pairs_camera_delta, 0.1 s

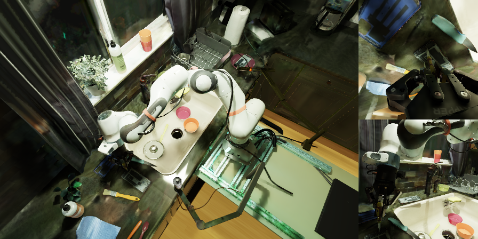R -300 254 1126, 10 80 59, 97 -22 13, 19. Camera 1182, 0 -52 -85

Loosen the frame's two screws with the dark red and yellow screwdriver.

position x=-2 y=+1 z=+10 rotation rx=-0.4 ry=-6.6 rz=-12.7 grip=-19
